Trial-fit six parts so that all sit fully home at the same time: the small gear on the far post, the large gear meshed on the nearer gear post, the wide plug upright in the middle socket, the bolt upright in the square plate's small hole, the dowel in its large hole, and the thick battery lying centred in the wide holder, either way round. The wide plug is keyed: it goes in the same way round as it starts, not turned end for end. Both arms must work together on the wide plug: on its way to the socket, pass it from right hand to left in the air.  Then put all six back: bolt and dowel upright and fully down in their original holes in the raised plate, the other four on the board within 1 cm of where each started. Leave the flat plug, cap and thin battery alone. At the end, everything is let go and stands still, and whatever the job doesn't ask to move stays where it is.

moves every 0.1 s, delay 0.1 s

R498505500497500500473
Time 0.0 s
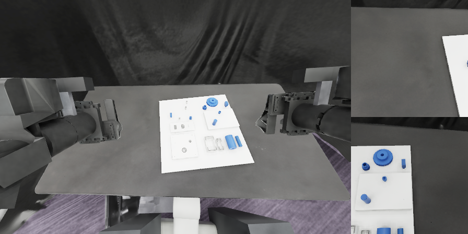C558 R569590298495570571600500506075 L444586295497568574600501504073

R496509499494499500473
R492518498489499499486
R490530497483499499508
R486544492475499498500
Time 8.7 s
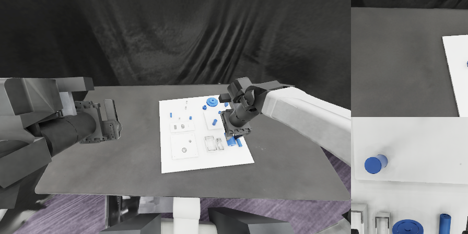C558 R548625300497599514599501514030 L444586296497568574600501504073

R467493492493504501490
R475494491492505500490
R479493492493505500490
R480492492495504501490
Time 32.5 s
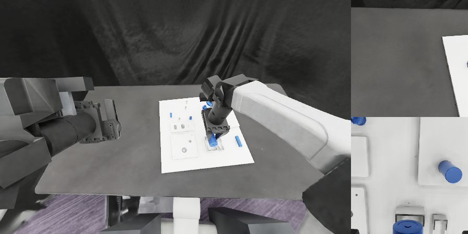C558 R532625299495600506599504510029 L444586296497568574600501504073

R503505493495499497490
R503504494496500497490
R502500497
R501497500
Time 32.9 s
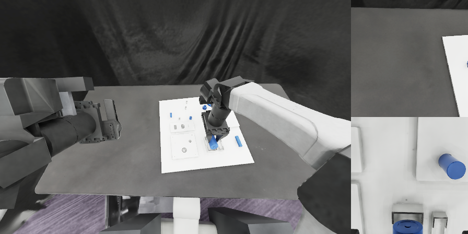C558 R533627297498600501599502510029 L444586296497568574600501504073

R500497502
R499497503
R499497503
R499498503
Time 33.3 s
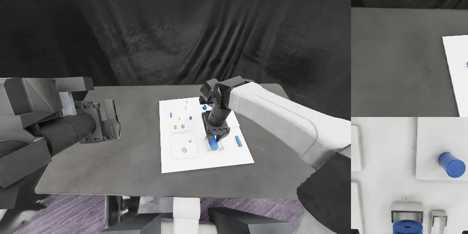C558 R533627297498600501599502510029 L444586296497567574600501504073

R500498502
hold
hold
hold
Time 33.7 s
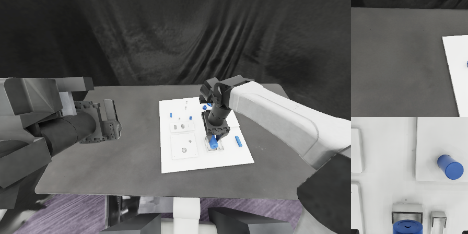C558 R533627298498600502599502510029 L444586296497567574600501504073

R500502499
R500505499499500500490
R500507498498500499490
R500509498
R500512497497500499490
R500513497496500499490
R500512497496500499490
R500510498497500499490
R500507498
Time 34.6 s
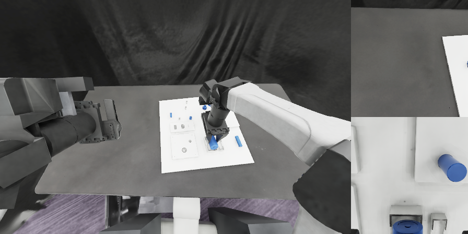C558 R533629297499600499599501510029 L444586296497567574600501504073

R499505499
R498505502500500500490
R497505505502500501490
R496505507503500502490
R495504510504500502490
R493504513506500503490
R492504516507500503490
R492505516507500503490
R493505513506500503490
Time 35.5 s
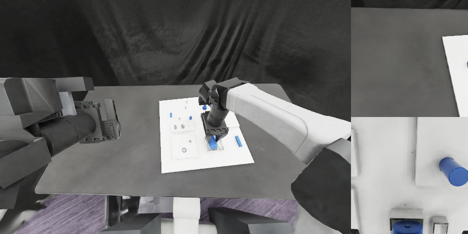C558 R533629298498600501599501510029 L444586296497567574600501504073

R495509511504500502490
R495513509502500501490
R496517508501500501490
R496519507500500500490
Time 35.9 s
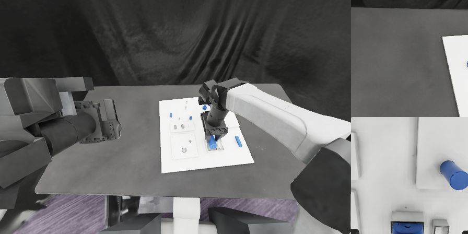C558 R533631298499600500599501510029 L444586296497567574600501504073

R496519508500500500490
R496517508
R497517508501500501490
R497520508500500500490
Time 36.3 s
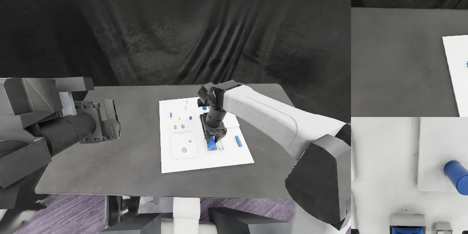C558 R533632298499600498599501510029 L444586296497567574600501504073

R497523507
R498525506499500500490
R498525506
R498525506
R498525506
R497525506
R497525506
R498525506
R498525506
R498525506
R497521507
R497517507501500501490
R497513507502500501490
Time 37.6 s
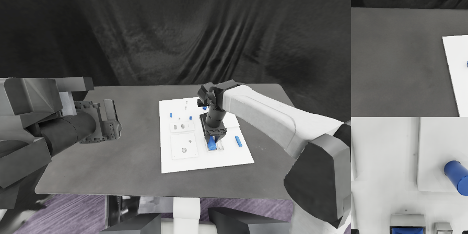C558 R533632298500600497599501510029 L444586296497567574600501504073

R497509507503500502490
R497509509504500502490
R496509510504500502490
R495509511505500502490
R495509513506500502490
R495509514506500503490
R494509515507500503490
R494512515506500503490
R494515515506500503490
R494517515505500502490
R494520515505500502490
R494523515504500502490
R494525515504500502490
R494525515504500502490
R494525515504500502490
R494525515504500502490
R494525515504500502490
R494525515504500502490
R494525515504500502490
R494525515504500502490
R494525515504500502490
R494521516505500502490
R494517516506500503490
R494513516507500503490
R493509516507500503490
R493509518508500503490
R492509519509500504490
R492510520509500504490
R491510521510500504490
R491509523510500504490
R490510524511500505490
R490512524510500504490
R490515524510500504490
R490518524509500504490
R490520524509500504490
R490523524509500504490
R490526524508500504490
R490525524508500504490
R490525524508500504490
R490525524508500504490
R490525524508500504490
R490525524508500504490
R490525524508500504490
R490525524508500504490
R490525524508500504490
R490526524513500504490
R490527524518500504490
R490527524522500505490
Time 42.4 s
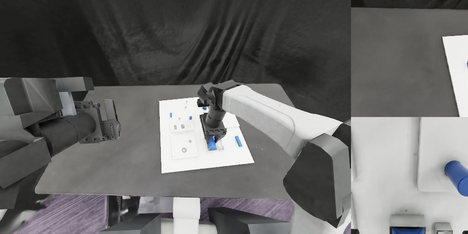C558 R533633298499600499599501511029 L444586296497567574600501504073

R490526526525500505490
R490524526525501505490
R490523526526501505490
R490523526521501504490
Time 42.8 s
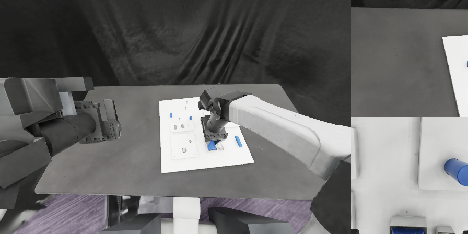C558 R533634297497599515599501512029 L444586296497567574600501504073

R490523526516501503490
R491523526512501503490
R491523526511501503490
R491523526511501503490
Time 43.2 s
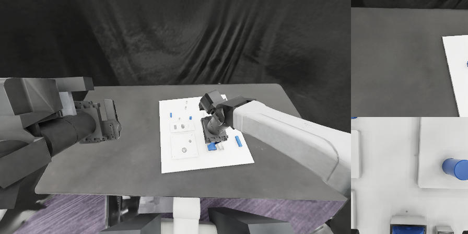C558 R533634297497598520599500512029 L444586296497567574600501504073

R491523526511501503490
R491523526511501503490
R491523526511501503490
R495508513505500502490
R500494500500500500490
R500494500500500500515
R499494501500500500515
R500496501500500500514
R499498500
hold
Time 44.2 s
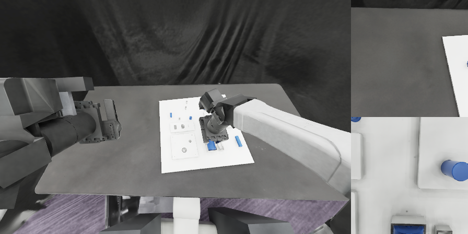C558 R533633298497598520599500512042 L444586296497567574600501504073

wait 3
R499489502504500502500
R498479503507500504500
R497463505512499506500
R496448508517499508500
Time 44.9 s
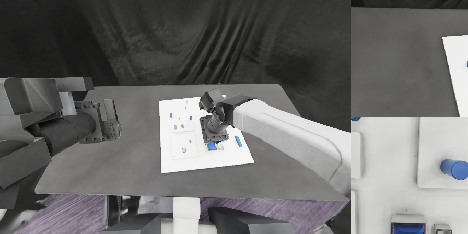C558 R533631298497598521599501512042 L444586296497567574600501504073

R502456511520499508500
R508473513520500506500
R517493518521500504500
R523503523523499502500
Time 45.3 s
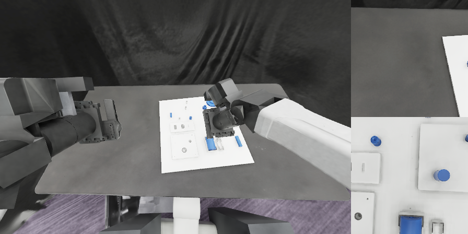C558 R533621299490592537599505513042 L444586296497567574600501504073

R529501532527500502500
R529492539532500503500
R526486543535499503500
R525484544537499503500
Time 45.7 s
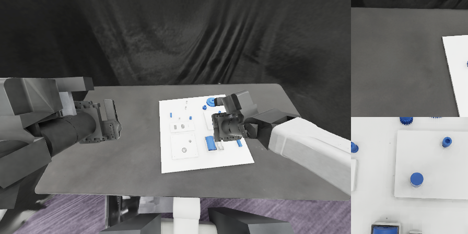C558 R542626304490584553599504512042 L444586296497567574600501504073

R525484543537499503500
R527484542537499503500
R527481541537498503500
R525478541537498503500
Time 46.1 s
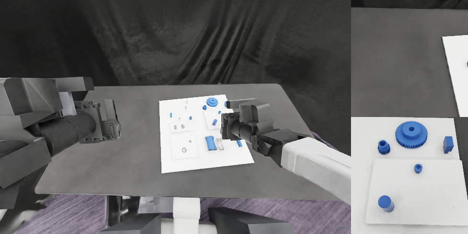C558 R552629312492569572599501510042 L444586296497567574600501504073

R521475539537496503500
R517474536535495503500
R512477529530495502500
R509483524525495501500
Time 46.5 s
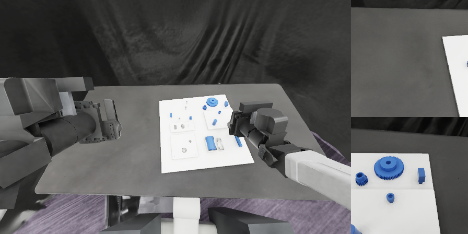C558 R560627321492547588600500509042 L444586296497567574600501504073

R507487517521495501500
R507489513518495501500
R507491510516496500500
R505491508514496500500
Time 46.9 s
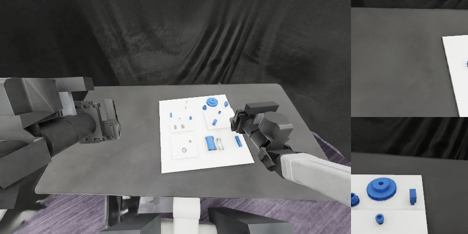C558 R563626326491534594600500510042 L444586296497567574600501504073

R504493506512496500500
R506493504512496500500
R507495503511496500500
R505496501509496499500
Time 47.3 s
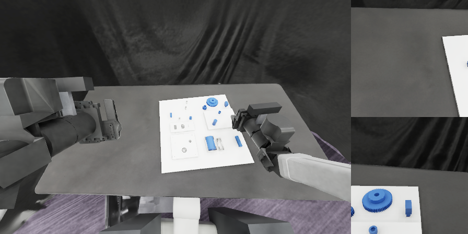C558 R565625329490526596599500510042 L444586296497567574600501504073

R501496499507496499500
R499496497506496499500
R499497496505497499500
R499500495503497499500
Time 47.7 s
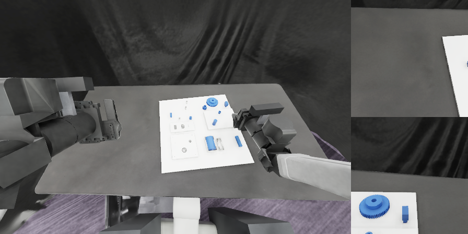C558 R565624330490522597599500511042 L444586296497567574600501504073

R500501495502497499500
R500501496502497499500
hold
hold
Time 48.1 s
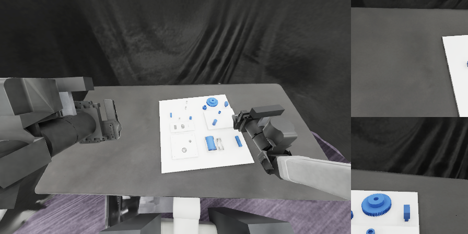C558 R565624329487521597599499513042 L444586296497567574600501504073

hold
hold
hold
hold
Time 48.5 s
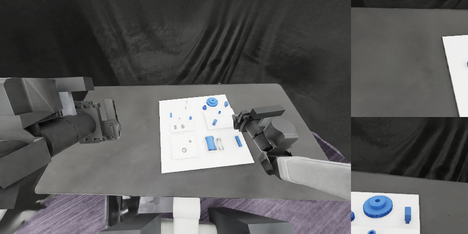C558 R565624329486519597599499514042 L444586296497567574600501504073

hold
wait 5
R499502508500501500488
R498503518500500500488
R495503532501500500495
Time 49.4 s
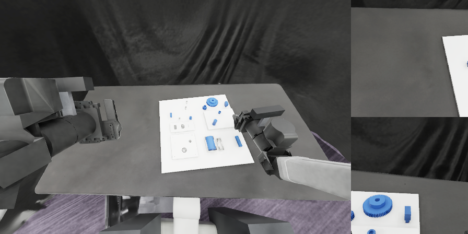C558 R565626329487521597599499514024 L444586296497567574600501504073

R493496546504500500506
R493490542506499500500
R494491542506500501500
R492493539505500501500
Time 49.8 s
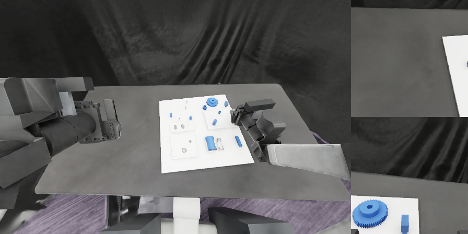C558 R565628340487520597599499514029 L444586296497567574600501504073

R492492535505499501500
R491492530505499501500
R490493526504499501500
R490493521504499501500
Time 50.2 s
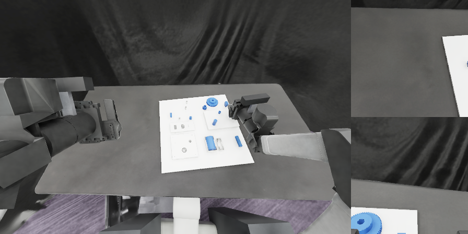C558 R565630349487518597599499514029 L444586296497567574600501504073

R490496517502499501500
R491499513
R491502511500499500500
R491504509
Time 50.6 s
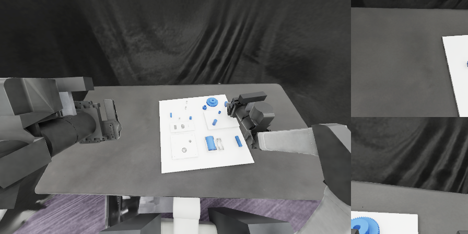C558 R564632352486518597599499514029 L444586296497567574600501504073

R491502507500499500500
R492501507500499500500
R492501507
R492502507500499500500
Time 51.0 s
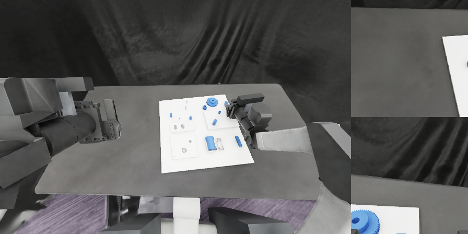C558 R564635351486520597599499514029 L444586296497567574600501504073

R492500508
R492497508
R492497508
R492498507
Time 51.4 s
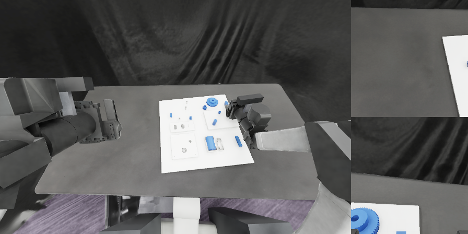C558 R564635351486520597599499514029 L444586296497567574600501504073

R492497507
R492497507
R493498505
R497498503
hold
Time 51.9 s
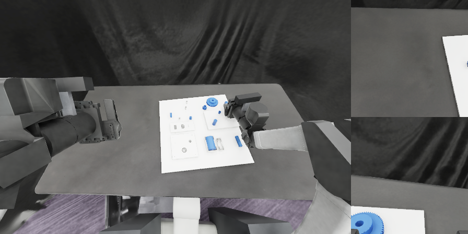C558 R562634353484519597599499516029 L444586296497567574600501504073

R502502500
R502503499
R502503499
R502503499
